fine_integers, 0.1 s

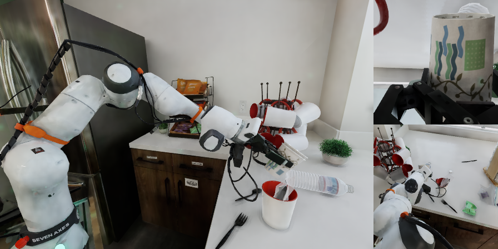R 715 -363 132, 57 -63 -53, 75 67 1, 79. Camera 130 -565 426, 56 79 -27, 81 -59 -5
71511,-36284,13235,8916,19800,-4858,7889

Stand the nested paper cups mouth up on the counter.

69585,-36513,12424,9098,18867,-5659,7978
